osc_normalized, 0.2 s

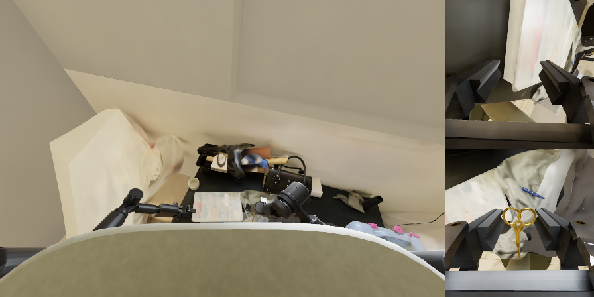R 386 -165 211, 31 2 -95, -30 -95 -12, 42. L 429 189 52, 13 -73 -67, 13 -66 74, 53. Base. Camera 118 1 982, 66 0 -75, 0 -100 0

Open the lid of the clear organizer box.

[0.000, 0.000, 0.000, 0.000, 0.000, 0.000, 1.00, 0.012, -0.052, -0.001, -0.010, -0.007, -0.007, -0.43, 0.000, 0.000, 0.000]
